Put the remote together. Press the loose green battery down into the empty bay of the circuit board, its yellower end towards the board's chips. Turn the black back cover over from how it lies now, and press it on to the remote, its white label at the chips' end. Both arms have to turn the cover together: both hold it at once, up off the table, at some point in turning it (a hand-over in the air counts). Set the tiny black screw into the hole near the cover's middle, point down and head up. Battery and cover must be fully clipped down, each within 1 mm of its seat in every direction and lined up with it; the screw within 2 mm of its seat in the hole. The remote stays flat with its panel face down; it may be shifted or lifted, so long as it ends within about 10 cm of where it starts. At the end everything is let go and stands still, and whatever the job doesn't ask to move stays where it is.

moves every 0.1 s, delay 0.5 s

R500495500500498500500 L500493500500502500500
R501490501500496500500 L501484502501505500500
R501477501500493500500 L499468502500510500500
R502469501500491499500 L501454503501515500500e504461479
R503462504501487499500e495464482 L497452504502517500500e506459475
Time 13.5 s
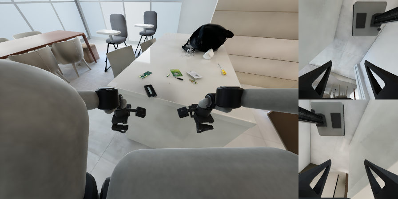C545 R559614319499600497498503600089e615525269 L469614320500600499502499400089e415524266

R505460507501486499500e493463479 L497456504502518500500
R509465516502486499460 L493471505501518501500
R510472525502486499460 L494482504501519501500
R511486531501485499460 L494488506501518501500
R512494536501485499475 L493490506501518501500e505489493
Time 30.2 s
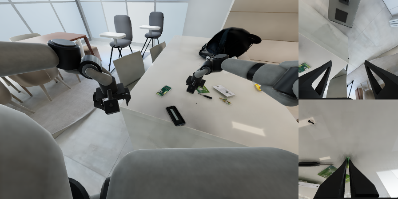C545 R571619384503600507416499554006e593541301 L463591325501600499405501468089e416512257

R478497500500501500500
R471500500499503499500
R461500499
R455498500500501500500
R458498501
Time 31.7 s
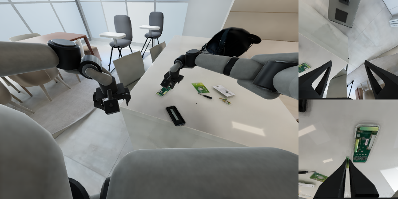C545 R532611384505600507423499564007e581540308 L463591325501600499405501468089e416512257

R484498502
R489500502
R492502502
R492502502
R493501502e491495502
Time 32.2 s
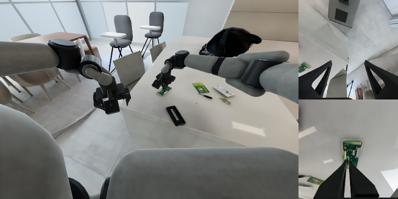C545 R522612384505600506424500565007e574540310 L463591325501600499405501468089e416512257

R494501502500501500500e491495502
R496500502
R496500503
R498502503
R499503502
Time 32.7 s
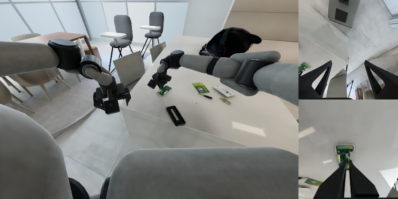C545 R518612385505600507424500565007e571540311 L463591325501600499405501468089e416512257

R498501503
R498499502
R498498502
R498498502
R499499501
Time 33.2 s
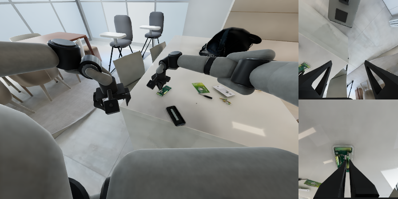C545 R518613385506600506424501566007e568540312 L463591325501600499405501468089e416512257

R499499501
hold
hold
R499501501
R499502502
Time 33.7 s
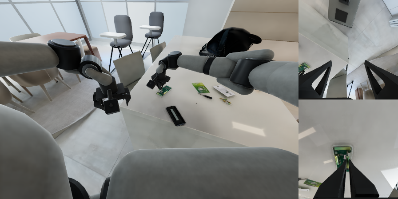C545 R517613386506600506425500566007e568540312 L463591325501600499405501468089e416512257

R499504502
R500506502500501500500
R500507502
R500505502
R499504501
R499504501
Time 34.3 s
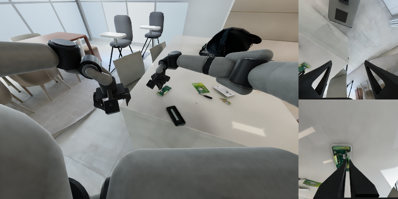C545 R517613387506600507424500565007e567540312 L463591325501600499405501468089e416512257

R499505500
R500506500
R500506499
R500505499
R500505499e496498500
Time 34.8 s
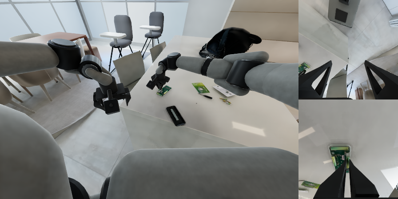C545 R517615388506600507425500566007e566541312 L463591325501600499405501468089e416512257

R500506499e496498500
R501508498
R500507498
R501509497
R500510497
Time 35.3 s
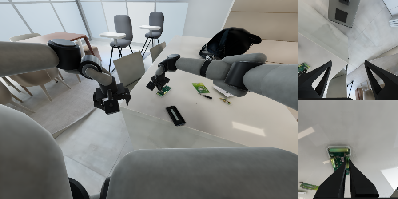C545 R517617388505600508425499566007e566542312 L463591325501600499405501468089e416512257

R501510497
R501509496
R501507497
R501507497
R501507497
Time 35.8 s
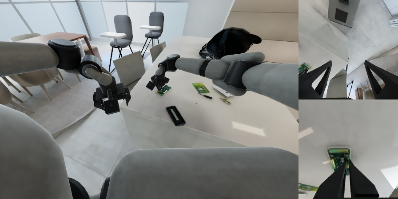C545 R517618389505600508425498566007e565542312 L463591325501600499405501468089e416512257

R500500500500500500500
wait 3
R500501499500500500514
R500500500500500500511
R501500499500500500507
R501499499
R501498499
R500496499
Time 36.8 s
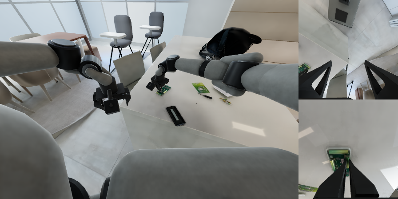C545 R516618389505600508425498566009e564542313 L463591325501600499405501468089e416512257

R501488498499500499540
R504480497499500499540
R504478498500500499540
R505483498500501499532
R506493498500501499521
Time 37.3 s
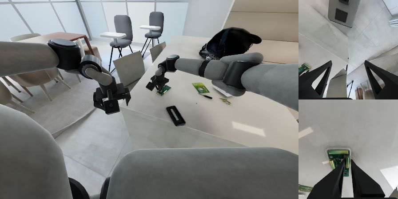C545 R516618388504600508425498566016e565541312 L463591325501600499405501468089e416512257

R505498498500501499509
R504501499
R502500499
hold
hold
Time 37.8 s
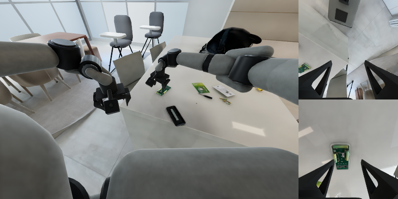C545 R516610388504600509424497565079e566538312 L463591325501600499405501468089e416512257

hold
hold
hold
hold
hold
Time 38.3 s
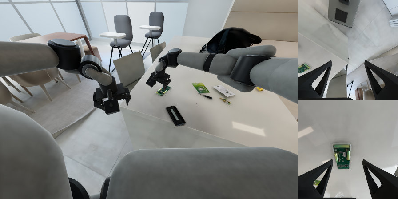C545 R516610387504600509424498566080e567538312 L463591325501600499405501468089e416512257

R500501500499500501495
R500503501498500501495
R499503502498500502490
R499504502497500502490
R494502501498499502490
R493502501498499502490
R494503502498499503490
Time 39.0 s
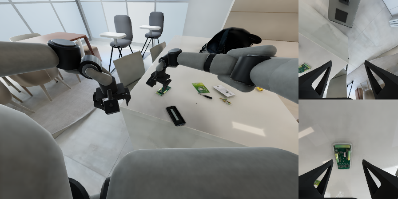C545 R517611387505600508425499566075e567538312 L463591325501600499405501468089e416512257

R497502502498499502490
R498503501498500502490
R496503501498500503490
R495503501498499502490e491499502
R497504501499499501490e491498501
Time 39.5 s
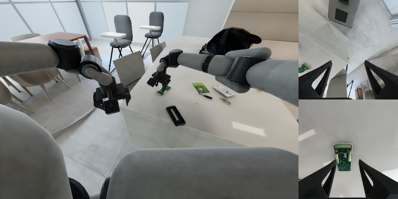C545 R517612388502600503425499567055e565539312 L463591325501600499405501468089e416512257

R495503502500499501490
R495503501500499501490
R495503501501499502490
R497504501501499501490
R498503501501499501490
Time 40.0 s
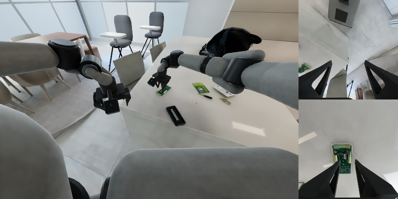C545 R519615388501600499426501568035e563540313 L463591325501600499405501468089e416512257

R498503501500499501491
R499504500500499501493
R500504500
R498503500
R498503501
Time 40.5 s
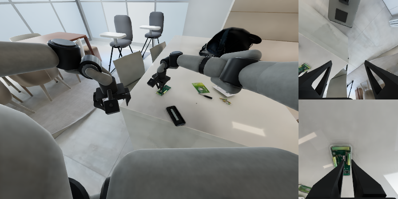C545 R517616389500600500426500567015e562541313 L463591325501600499405501468089e416512257

R498504501
R498505500
R498506500
R498506500
R498507499
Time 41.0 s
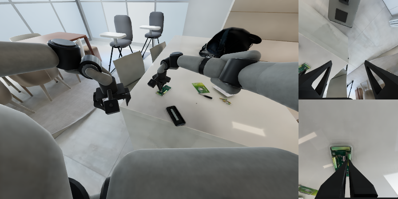C545 R518617388500600499426501567004e561541313 L463591325501600499405501468089e416512257

R498507499
R498508499
R500500500500500500500
hold
hold
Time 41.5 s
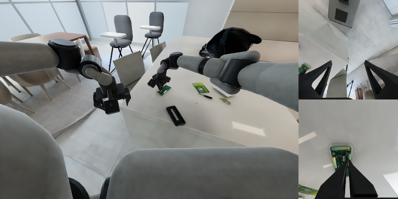C545 R518617389500600500426500567004e561541313 L463591325501600499405501468089e416512257

R498501500
R498497500 L506502502500501500493
R499493500 L512503503500501500493
R502487498500500500540 L525506506
R505483495499501500540 L533508508
R508483498499502500540 L529508505
R514486495498503501540 L530509504499502500500
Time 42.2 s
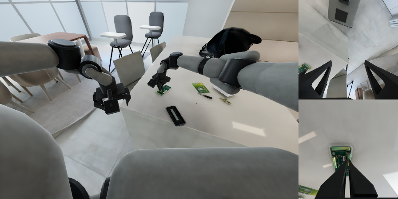C545 R518617389500600500426500567004e562541313 L463591325501600499405501468086e417512259

R517487490497503501533 L532510506
R522487487496504501518 L538511507499502501500
R518489493498504500505 L526508504
R521491490497505501500e514486493 L526508504
R524493483494505502500e519485490 L527509508
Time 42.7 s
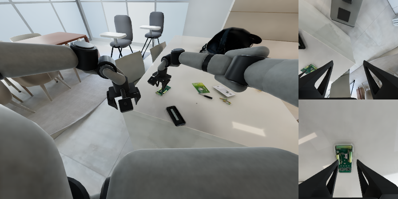C545 R518611387498600498426500567063e566538312 L475593330501600500405501468082e418515267

R529490481494506502500 L536511508500501500500
R523491490497505501500 L526508505
R523492487496505501500 L525507506
R525493482495505502500 L529508509500501501500
R530493478494506502500 L537510510
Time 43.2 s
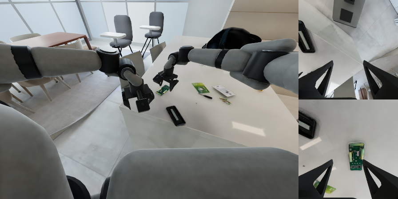C545 R527608378496599488430505571080e575533309 L490597332500600499405500470082e422520278

R525493488496505501500 L527507505
R524493487496505501500 L526506505
R524492482494505502500e513486486 L529507508
R527491477493506502500e514484483 L537510510500501500500
R524492488497505501500 L527507504
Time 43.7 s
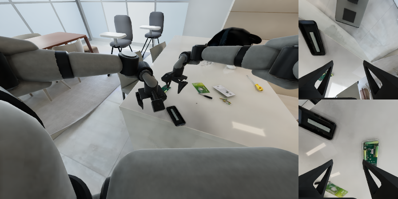C545 R538604370490598481436508576080e584528303 L504601336500600499404500472082e430526290

R524491488497504501500 L523507505e520503512
R524492481494504502500 L524508507e522502513
R527492476493505503500 L529509508501501500500
R522494487496504501500 L522506501
R523493487496504501500 L514506501
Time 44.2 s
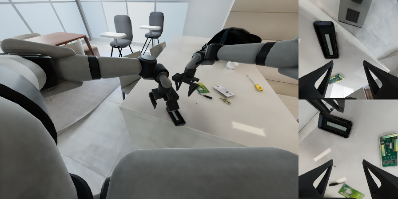C545 R551601363486595474444514582080e592524297 L519605339500600498403500474082e439531299

R522492481495504503500 L510508502
R528491476494506503500e510488481 L510511504
R523494486496505501500e504490488 L508507500
R522492489496504501500 L504506499e507496502
R522489484495504503500 L500506500e505494501
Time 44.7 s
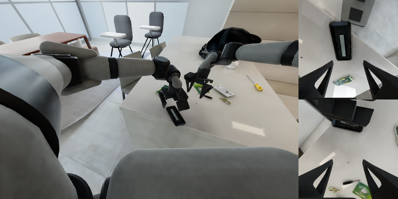C545 R561599354481592466449520584080e598520290 L528607342500600499403500476082e448534305

R528489479494505503500 L500505501
R522493487497504501500 L502501501
R520494486496504501500 L502500500
R522493481495505503500
R526491479494505503500 L501501500
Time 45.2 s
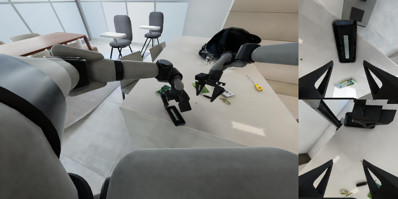C545 R572596345474587458454527585080e602518284 L530612342500600499403499475082e450535306

R523495485496504501500e501494490
R517495489497503501500e499494494
R513495491498503501500
R511492493498502502500
R511493493498502502500
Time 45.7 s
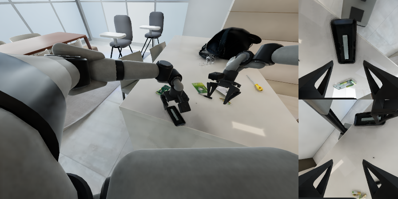C545 R583592336468582453460533586080e605516277 L530612343500600499403500475082e451535306

R511495495
R503495499500500500500
R500495501
R502496499
R505497498499500500500
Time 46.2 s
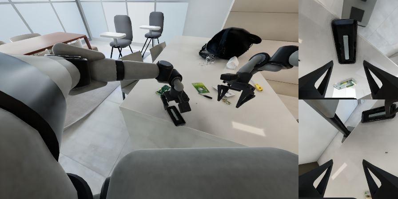C545 R592592330462578450466539586080e605513274 L531612343500600499403500475082e451535306

R504497499e489494507
R502495502500499500500
R499494503
R500496502 Le503496500
R500498502 Le503495500
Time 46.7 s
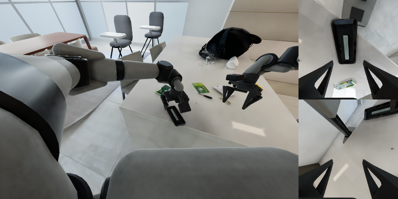C545 R594591327461577449467540586080e602511275 L531612343500600499403500475082e451535306

R499498502
hold
hold
hold
hold
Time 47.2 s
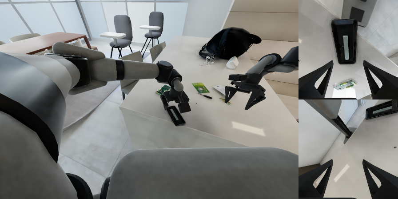C545 R595590327461576449467540585080e599509277 L530612343500600499403500474082e451534306

hold
hold
hold
hold
L501504500500499500500
L502508501500498500500
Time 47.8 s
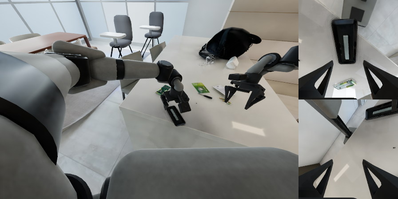C545 R595590328461577449466540585080e599509277 L531612343500600500403500474082e452534306

L502511501
L502510501500498500500
L501510500
L500508501
L500507501
L499508501
L500508501
L499507501
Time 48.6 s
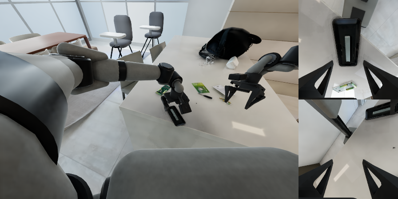C545 R595590328461577449466540585080e599509277 L532615343500600499404500472082e453535307

L500504501
L500502501
hold
L499502501
L499502501
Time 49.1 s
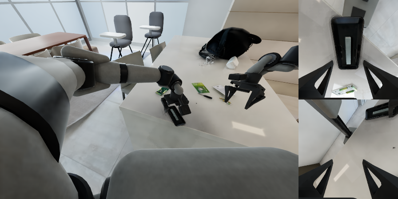C545 R595590328461577449466540585080e599509277 L532618343500600499404500472082e453536307

hold
hold
hold
hold
L500500500500499500494
L500500500500499500494
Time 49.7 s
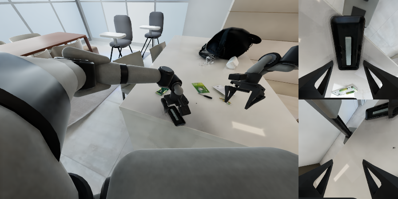C545 R595590328461577449466540585080e599509277 L532618343500600499404500472082e453537307

L500500499500500500489
L500500499499500500489
L500500500500500500489
L500499499500500500489
L500499500500500500489
L500500501500500500489
L500500500500500500494
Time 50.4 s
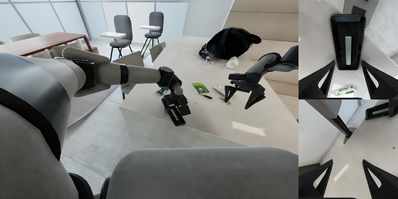C545 R595590328461577449466540585080e599509277 L532618343500600500404500471066e453537307

L500499499500500500494
R493498501500501502505 L500496500500500500494
R486496503501501503505 L500492501500500500505
R475492505502502504500 L500485501
R467489508502503505500 L499480500
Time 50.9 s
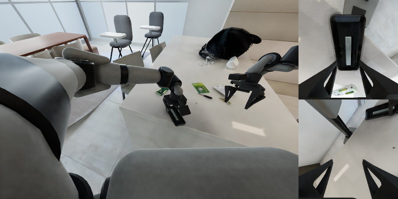C545 R595590328461577449466540585080e599509277 L532618343500600499404500471058e453537307

R469489508502502505500 L500479501500500499500
R470490508502502506500 L499478502501498497500
R466490509502503506500 L498477501501497495500
R464489510502503506500 L498475503501497494500
R464487511500504508500 L498469506502494490500
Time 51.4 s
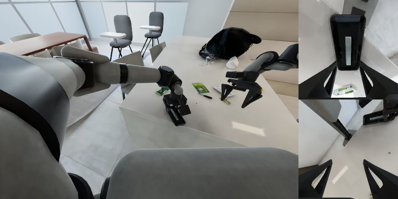C545 R586587329456575450465537586084e598507276 L531615343500600499404499471058e452535306

R466487510497506510500 L498465506502492487500
R474491506492508511500 L497462506503492486500
R481494504489509511500 L495463507503491485500
R485498502486510511500 L496467506503494485500
R486497503486510511500 L495470506504496486500
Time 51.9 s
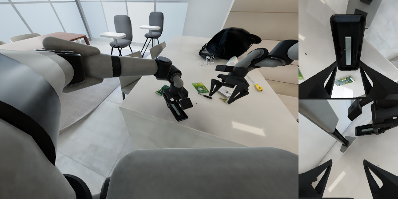C545 R571582332446570453465533588084e597506276 L531604343509600500406509467058e447530303

R486495504487509511500 L497476504506502488500
R486495503487509512500 L499481501507507488500
R491498499485510511500 L499486502508509489500
R495503498483511511500 L497488503509509489500
R493501500485510511500 L498488501509510489500
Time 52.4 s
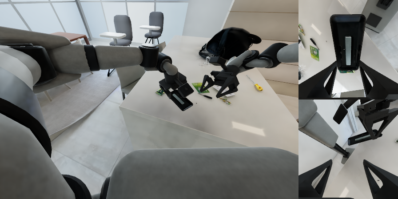C545 R561578334428550452472542586084e599509278 L530587347533594508416533458058e437526297

R489497502486510512500 L499487501509510490500
R487495502486509511500 L499488502509510490500
R487495503487509511500 L499487501509511489500
R488496504487510510500 L498488501509511489500
R488498503486510510500 L498489502509510490500
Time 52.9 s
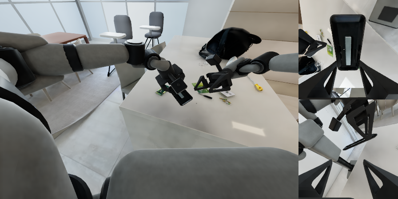C545 R554575336413523457476557579084e606518278 L530580347553584514420554476058e430526292

R488497503486510510500e509513495 L498489502509510490500
R488499502486510510500e510514494 L498488502509510490500
R490499503486511511500 L496489503508510490500
R490498504486511511500 L497489502508510490500
R489497503487509510500 L498490502509510490500
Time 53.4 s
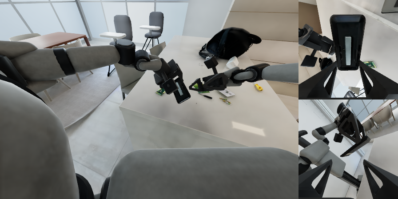C545 R547570338405496469474568569084e607522278 L531573346570570515429570502058e426529289

R488498501488507508500 L499490501508510490500
R493502500491505504500 L499494501504506494500
R495501500494503502500 L500494500504505494500
R495500501496503501500e505506496 L501492499506507493500
R493500499496502501500e505507496 L500492499506507493500
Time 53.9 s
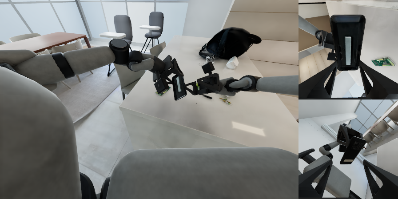C545 R540567340405472488470577557084e610527277 L531567347583554512445579525058e425534289

R496501499 L500495499504506494500
R498501500 L500495500504506495500
R498499501 L500495500504505495500
R497499500 L501495499503504496500
R498499501 L500496499503504497500
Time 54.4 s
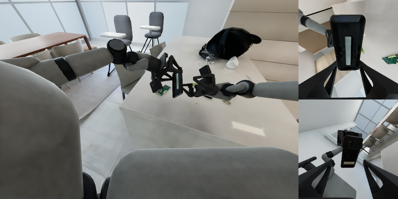C545 R536567339406465497468580550084e611528276 L530563348590543507458582539058e424538290

R498499501 L501496499503504497500e502515503
R498499501 L500497501502502498500e502513502
hold
hold
L500502499
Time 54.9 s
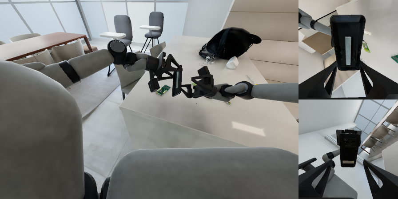C545 R535567339406465498469581550084e611529276 L530561347593536502467582547058e425542291

L500502499
hold
hold
hold
hold
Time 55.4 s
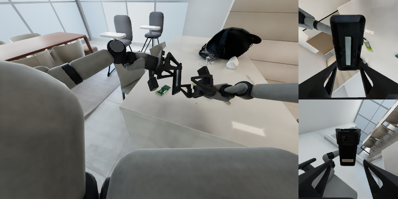C545 R535567339406466498469581550084e611529276 L529560349594534502469582548058e425545292

R497498501
R494496502
R490493503
R489493503
R488493502500500500500
R489495501
R491497500
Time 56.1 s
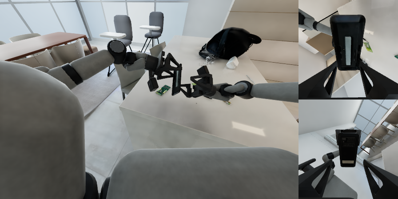C545 R534567340406466499470581549084e611529276 L529560348594534502469582548058e425545292

R493498500
R493498500
R494498500
R494498499
R494498499
